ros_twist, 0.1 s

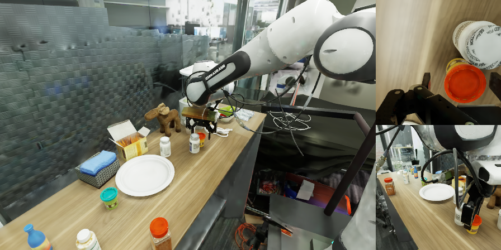R 561 -258 50, 0 0 -100, 99 11 0, 73. Camera 301 429 530, 37 -79 -49, -90 -43 0

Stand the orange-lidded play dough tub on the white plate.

twist: {linear: {x: 0.000, y: 0.000, z: 0.000}, angular: {x: 0.00, y: 0.00, z: 0.00}}
gripper: {position: 0.033}
